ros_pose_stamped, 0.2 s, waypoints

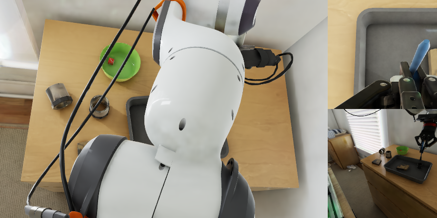R 569 -279 141, -59 -12 -80, -21 98 0, 7. Camera 287 4 850, 32 -20 -93, 4 -97 23
pose: {position: {x: 0.5690, y: -0.2791, z: 0.1412}, orientation: {x: 0.098, y: -0.942, z: 0.032, w: 0.318}}
gripper: {position: 0.0073}

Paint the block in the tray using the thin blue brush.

pose: {position: {x: 0.5704, y: -0.2820, z: 0.1367}, orientation: {x: 0.097, y: -0.942, z: 0.036, w: 0.321}}
gripper: {position: 0.0001}
